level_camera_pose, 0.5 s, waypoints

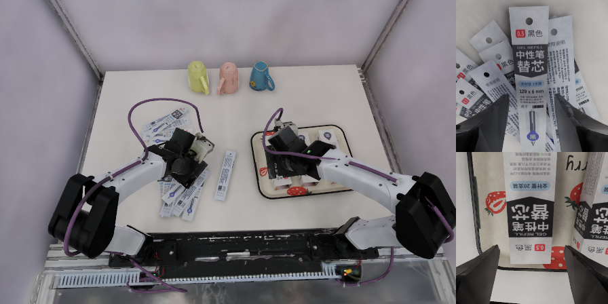R 168 821 357, -6 88 47, 99 -1 16, 73. L -152 868 351, 20 94 29, 75 4 -66, 48. Camera 907, -1 89 46, 100 1 0
R542705339494588547599499516073 L462717338520594529575504434048

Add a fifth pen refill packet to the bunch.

L462720338518594529575506435049
